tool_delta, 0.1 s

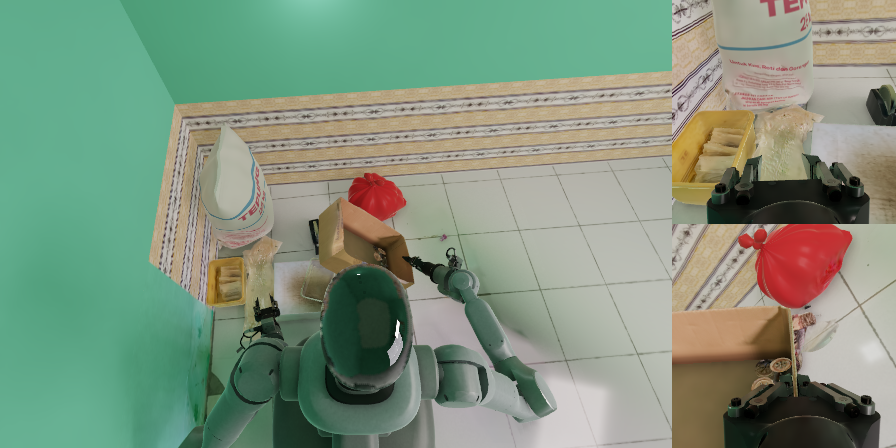R 250 1337 551, -50 64 58, 70 70 -16, 4. L -300 1404 415, -30 53 79, 95 9 30, 44. Camera 1624, -1 89 47, 100 1 0

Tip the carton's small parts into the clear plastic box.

R480465509503497510496 L500500500500500500501
